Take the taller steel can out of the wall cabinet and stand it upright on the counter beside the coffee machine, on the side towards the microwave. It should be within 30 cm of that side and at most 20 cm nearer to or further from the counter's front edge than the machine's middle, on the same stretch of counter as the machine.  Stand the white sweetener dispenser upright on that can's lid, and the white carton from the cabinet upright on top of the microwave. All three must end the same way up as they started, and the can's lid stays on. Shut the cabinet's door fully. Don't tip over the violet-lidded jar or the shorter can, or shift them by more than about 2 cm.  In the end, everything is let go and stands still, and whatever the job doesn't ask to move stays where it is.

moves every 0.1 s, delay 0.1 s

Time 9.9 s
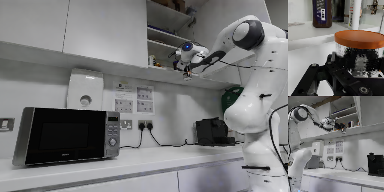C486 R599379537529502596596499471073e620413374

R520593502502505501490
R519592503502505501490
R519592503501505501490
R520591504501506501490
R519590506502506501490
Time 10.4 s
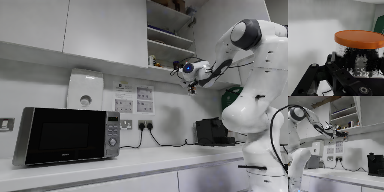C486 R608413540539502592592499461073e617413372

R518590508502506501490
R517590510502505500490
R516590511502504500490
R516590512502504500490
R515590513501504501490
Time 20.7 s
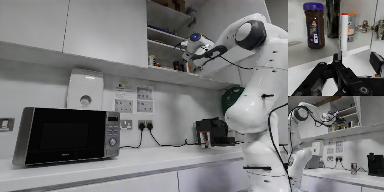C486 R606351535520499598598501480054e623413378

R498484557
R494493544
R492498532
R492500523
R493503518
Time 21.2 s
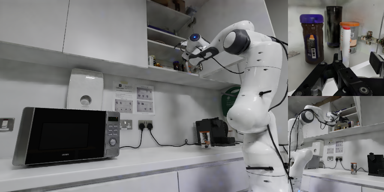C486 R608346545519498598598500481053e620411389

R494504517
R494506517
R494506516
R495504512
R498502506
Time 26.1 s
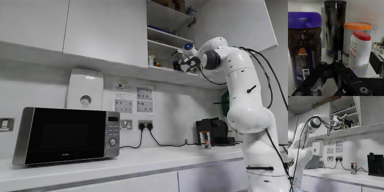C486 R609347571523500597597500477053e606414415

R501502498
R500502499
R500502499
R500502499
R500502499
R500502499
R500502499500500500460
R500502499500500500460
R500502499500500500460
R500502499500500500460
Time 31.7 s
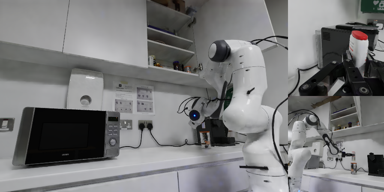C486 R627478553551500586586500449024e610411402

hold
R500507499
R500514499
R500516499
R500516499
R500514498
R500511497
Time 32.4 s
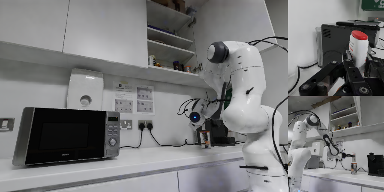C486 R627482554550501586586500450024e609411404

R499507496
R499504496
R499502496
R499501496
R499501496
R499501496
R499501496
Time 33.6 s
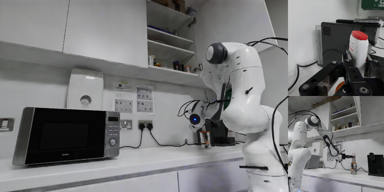C486 R627484553551500586586500449024e608412406

R500500498
hold
hold
hold
hold
R500500500500500500540
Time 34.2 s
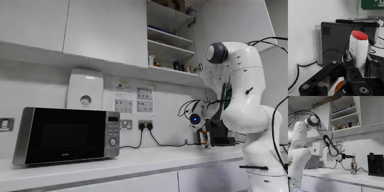C486 R627484553551500586586500449024e608411405

R500500500500500500540
R500500500500500500540
R500500500500500500533
R500500500500500500524
R500500500500500500516
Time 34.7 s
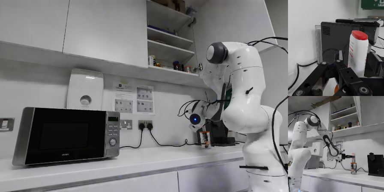C486 R627484553551500586586500449059e608411405

R500500500500500500507
hold
hold
R492496487
R484492474
R475484460
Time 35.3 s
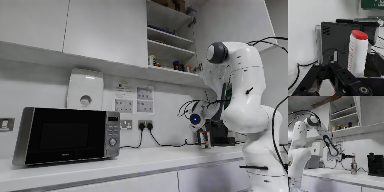C486 R625484551550500587587500450066e609411402

R471477450499500499500
R467462449499498499500
R466449452499495499500
R466435458499492500500
R464428464498489500500
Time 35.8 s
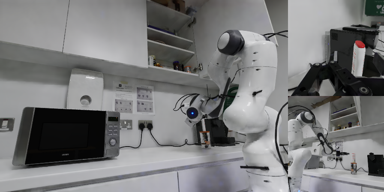C486 R611470538544498590590500456066e616412384

R463424468497487501500
R462423470497486501500
R460423473497485500500
R458421477498484500500
R456421480498483500500
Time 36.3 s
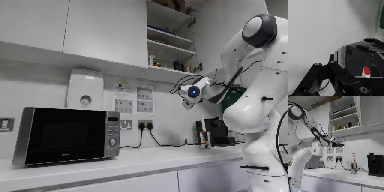C486 R597441526527498596596500473066e625418362

R455421483498482500500
R453421485497481500500
R453421487498480500500
R452420489498479500500
R452420491498478499500
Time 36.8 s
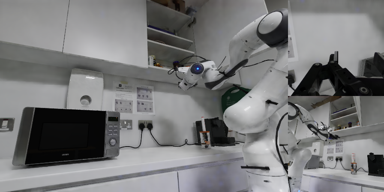C486 R581411518504499600600500496066e630422356

R452419492498476499500
R452418494499475499500
R451418496499474499500
R450419497500473499500
R447420498500472499495
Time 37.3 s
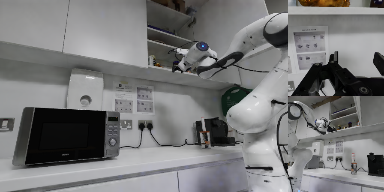C486 R565381510474500596596501526066e639423364

R447420498500473499495
R446422504499475499495
R444423508499476498500
R445437521499481498500
R446449531500485498500e474488583
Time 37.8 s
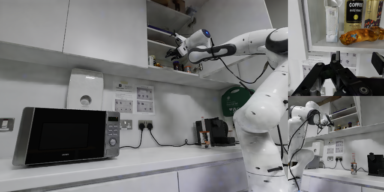C486 R549355508444500583583502556060e650423388

R455464533500491498500e471490568
R462473530501494498500
R476478520502497498500
R487482511
R493484505
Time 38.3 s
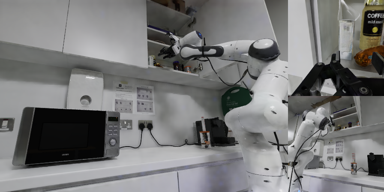C486 R538349517436500576576502564060e646421407

R494487502
R493489502
R492490502
R492491502
R494494502
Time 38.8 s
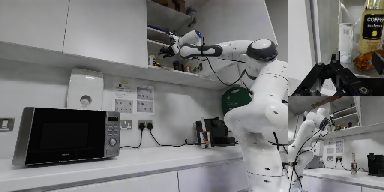C486 R537347517436500577577500564060e644421408

R497497502
hold
hold
hold
R501501499
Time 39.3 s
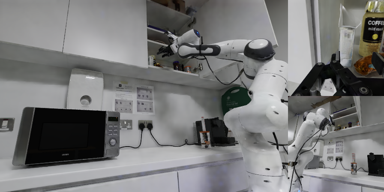C486 R537346518437500577577499563060e642420409

R500501498
R500501498
R500501498
R500501498
R500501498
R500501498
R491502508
R482503518499498500500
R473503528500497500500e481501533
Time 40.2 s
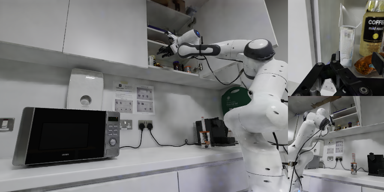C486 R535347519436501576576500564060e641420411

R468500535501496501500e474502542
R469497533502497501500
R474493530
R481489525503501501500
R484487522504502501500e477505528
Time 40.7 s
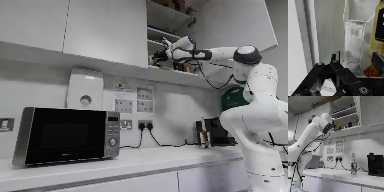C486 R524351530431503572572502569060e635421423

R486486520504503501500e478506528
R486488520503503501500
R489491520501503502500
R491491519501503502500
R494491516501503502500e484509522
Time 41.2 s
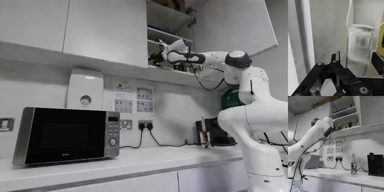C486 R517350536430502572572501570060e628423431

R495490514502503501500e486509521
R498490510501503502500
R502491508501502503500
R504492506501503503500
R505492504501503502500
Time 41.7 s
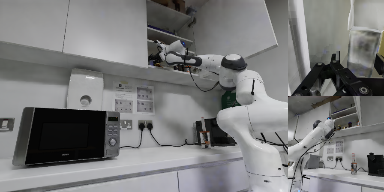C486 R515349539431502572572500569060e624425435

R504493503501503502500
R504493503501503502500
R503494503501502502500
R502496502
R501498501
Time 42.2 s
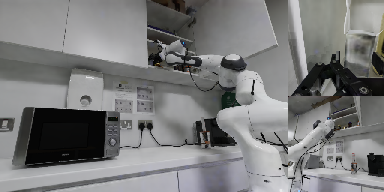C486 R516347540432501574574500568060e624425436

hold
hold
hold
R500500500500500500460
R499500500500500500460
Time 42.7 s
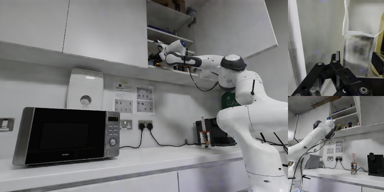C486 R516347540432500574574500568057e624425436

R499500500500500500460
R499500500500500500460e500503504
R500500500500500500460e500503504
R500500500500500500460
R505494492499500500460
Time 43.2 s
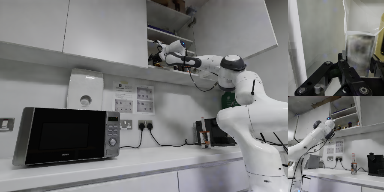C486 R516347540433500574574500567040e624425436

R510487483499500500460
R521487465
R531490450e544500478
R539497438e558503471
R540504431
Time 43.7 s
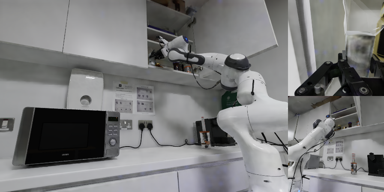C486 R523341530433500575575502567039e631425432

R533514426
R525524423
R497543431501500497490
R472560439501501497490
R451572451500501497490
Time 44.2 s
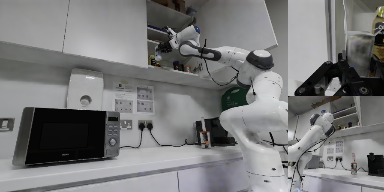C486 R530345506434499576575502566039e646426421

R439577458500501498490
R437576463
R438574467500502498490
R439572469500503498490
R439571470500503498490
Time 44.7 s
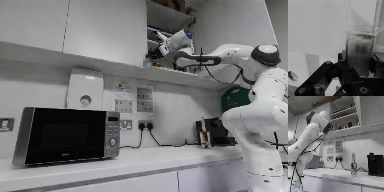C486 R507369491436500577577501564039e646423413

R439571471500503499490e467476467
R439572473500503499490e463477469
R439574476500504498490
R439575478499504498490
R440575480499505498490
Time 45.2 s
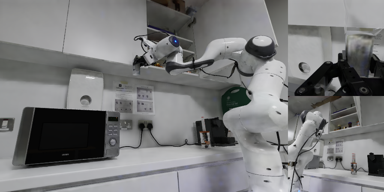C486 R483391478437499578578501563039e634416405

R441575480499505498490
R442575481499505498490
R442575481499505498490
R443575482499505498490
R443575483500505498490
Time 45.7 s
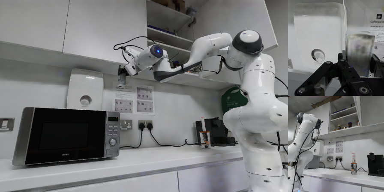C486 R461414466440499580580501560039e615412401

R449572487500505498490
R454569492500504498490
R463566497500504498490
R470564502500504498490
R479554506500503499490
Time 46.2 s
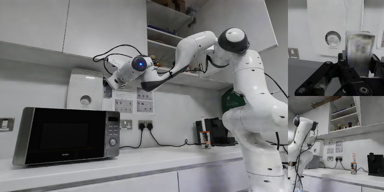C486 R443436457441500581581501559039e597411397

R486545508500503499490
R494532511500503498490
R500523513500503498490
R503517513500502498490
R504516513500502498490
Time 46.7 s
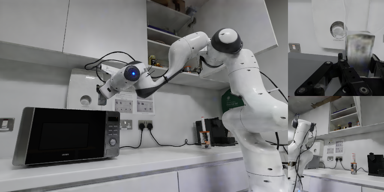C486 R439443456442499581581501558039e590413395

R505517514499502498490
R505518514499503497490
R505517513499502497490
R505514510
R504509505
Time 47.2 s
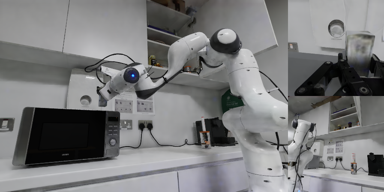C486 R439446459443499582582500557039e589413395

R503504501
R501501498
R501500497
R501500498
hold
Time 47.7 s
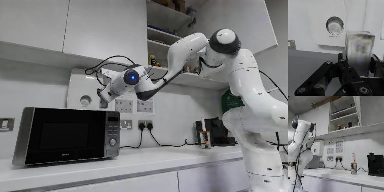C486 R440447459443500582582499557039e588413396

hold
hold
hold
hold
hold
hold
